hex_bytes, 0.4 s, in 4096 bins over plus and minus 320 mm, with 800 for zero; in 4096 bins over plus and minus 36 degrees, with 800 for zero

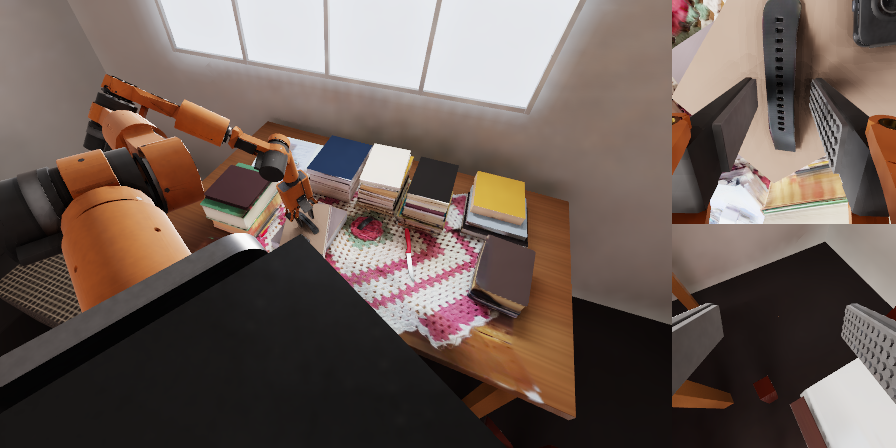R 737 745 32, 58 66 48, 64 0 -77, 73. L -94 749 670, 11 98 18, -77 19 -61, 36. Base. Head 50 49. Camera 868, 0 76 65, 100 0 0

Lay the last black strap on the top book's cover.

8008008008008008000007FD7F179D7FA80180C779800800800800800
